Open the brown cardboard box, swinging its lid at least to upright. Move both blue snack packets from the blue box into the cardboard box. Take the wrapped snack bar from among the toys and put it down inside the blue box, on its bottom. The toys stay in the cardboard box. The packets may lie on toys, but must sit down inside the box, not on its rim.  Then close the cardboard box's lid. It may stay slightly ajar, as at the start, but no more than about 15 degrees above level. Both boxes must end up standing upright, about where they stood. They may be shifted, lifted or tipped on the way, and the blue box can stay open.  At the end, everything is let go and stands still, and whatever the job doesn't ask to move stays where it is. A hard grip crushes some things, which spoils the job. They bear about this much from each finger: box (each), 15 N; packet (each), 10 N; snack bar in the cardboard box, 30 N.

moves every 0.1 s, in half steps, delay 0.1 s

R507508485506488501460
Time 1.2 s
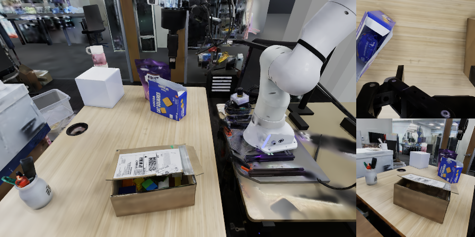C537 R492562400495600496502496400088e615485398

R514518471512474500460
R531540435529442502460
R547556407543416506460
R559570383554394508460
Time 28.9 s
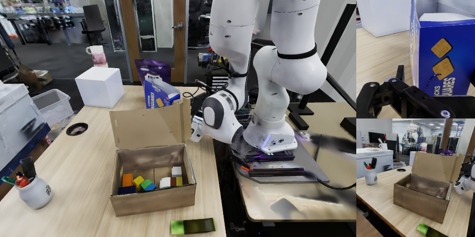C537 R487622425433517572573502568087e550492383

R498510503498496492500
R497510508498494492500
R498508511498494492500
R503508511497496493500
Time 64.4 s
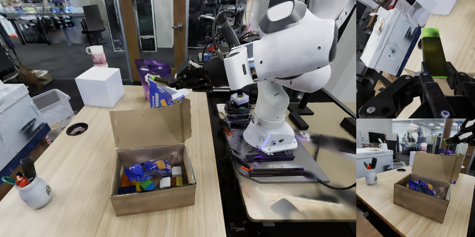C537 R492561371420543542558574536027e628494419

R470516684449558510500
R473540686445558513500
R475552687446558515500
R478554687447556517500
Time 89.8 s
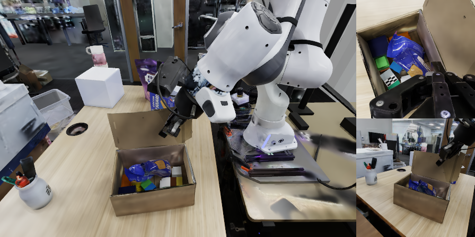C537 R483589342451586513519496598000e586482412

R426538449499464457500
R432532458498468466500
R427534459497466463500
R432530462499468468500
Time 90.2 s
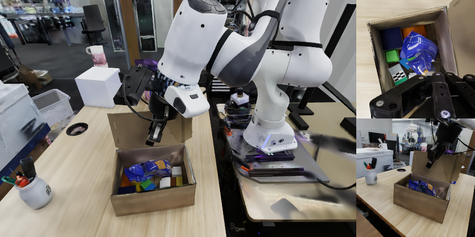C537 R475594337468595502503498600000e578481403

R435528464499470471500
R438524464501474475500
R455520470503480483500
R473514476506488490500
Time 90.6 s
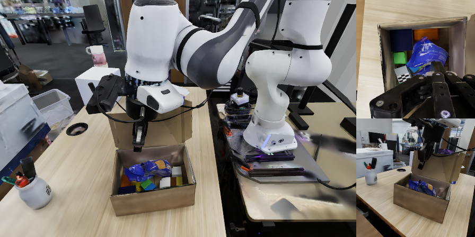C537 R467596335479598496492503600000e572482395

R490510482507492493500
R501506484505494492500
R503502488504496493500
R504500490504496493500
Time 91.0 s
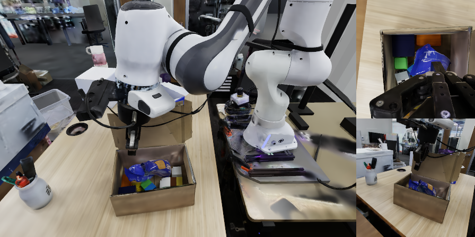C537 R464597333480598496488501599000e570483389

R504502490504498493500
R503502492
R499504497
hold
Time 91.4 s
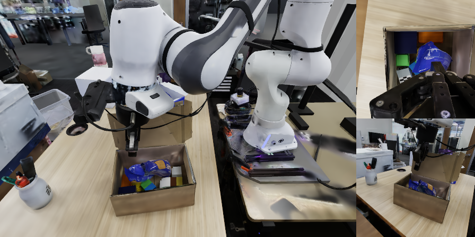C537 R465597332483598497487500599000e570483387

hold
hold
hold
hold
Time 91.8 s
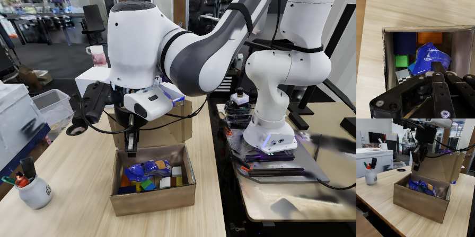C537 R465598332483599498487500599000e569483386

hold
hold
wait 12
R507502504499512502500
R507502507499524502500
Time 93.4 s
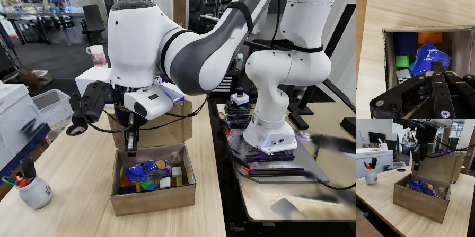C537 R465598332483599498488500599000e570483387

R512504515501556506500
R517504522503582507500
R521504527505604510500
R523506531505616510500
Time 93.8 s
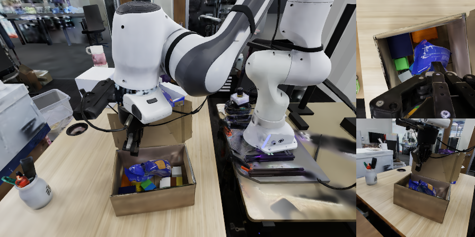C537 R467598334483598503515500599000e570483387

R522508537507622511500
R520512540507624511500
R513514543510622511500
R506516544511618512500
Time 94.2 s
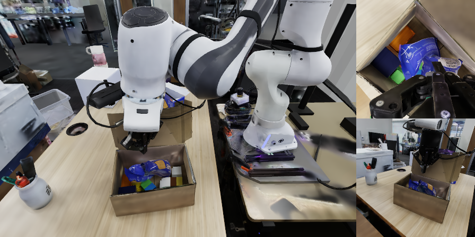C537 R473601339487598516574499567000e570483388

R497514536514594511500
R487512528514572511500
R482510514511544509500
R480506506509526508500
